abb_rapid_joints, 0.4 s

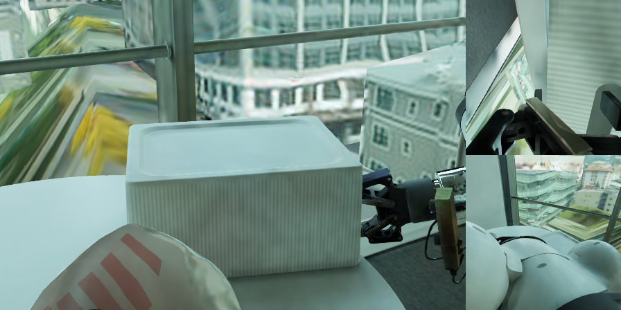R joints -45 71 -8 -75 88 99 -59, 602 -358 27, 75 61 -27, 16 22 96, 60. Camera 137 387 507, 65 -65 -39, -71 -71 0
MoveAbsJ [-45.0,70.8,-8.3,-75.3,88.2,98.7,-58.8], vmax, fine, tool0;
g_MoveTo 60.0;

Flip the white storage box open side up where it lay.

MoveAbsJ [-45.2,70.6,-7.2,-73.9,88.5,97.5,-56.9], vmax, fine, tool0;
g_MoveTo 52.4;
